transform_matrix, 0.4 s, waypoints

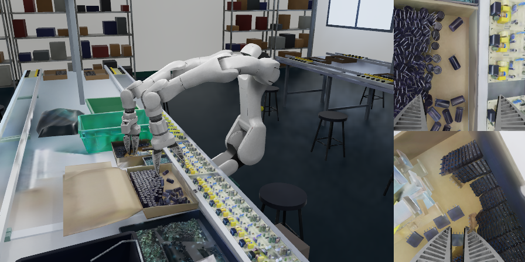R 622 -182 18, 0 0 -100, 87 -49 0, 19. L 522 264 116, -24 0 -97, -97 0 24, 119. Camera 912 1686 826, -32 -88 -34, -94 34 0
right matrix: 0.485 0.874 0.004 0.622 0.874 -0.485 -0.001 -0.182 0.001 0.004 -1.000 0.018; gripper: 0.019
left matrix: 0.000 -0.971 -0.239 0.522 -1.000 0.001 0.000 0.264 0.000 0.239 -0.971 0.116; gripper: 0.119

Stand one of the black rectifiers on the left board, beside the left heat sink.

right matrix: 0.474 0.880 0.004 0.620 0.880 -0.474 0.000 -0.180 0.002 0.004 -1.000 0.048; gripper: 0.011
left matrix: -0.006 -0.977 -0.212 0.517 -0.990 0.036 -0.136 0.243 0.141 0.209 -0.968 0.125; gripper: 0.105
